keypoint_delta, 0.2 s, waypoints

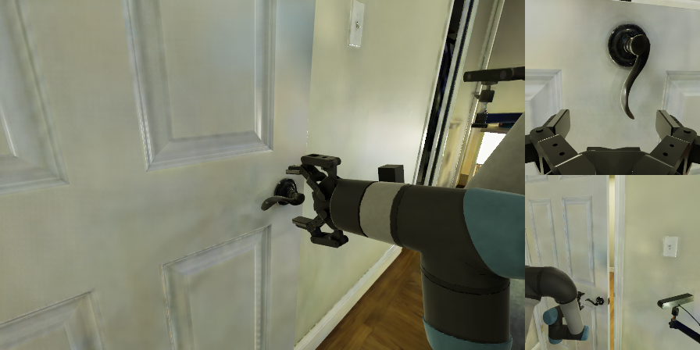R 59 183 430, -58 21 78, 15 98 -15, 85. Camera 357, 0 32 95, 100 -1 0

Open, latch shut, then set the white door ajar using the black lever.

R505489495500494502500503501
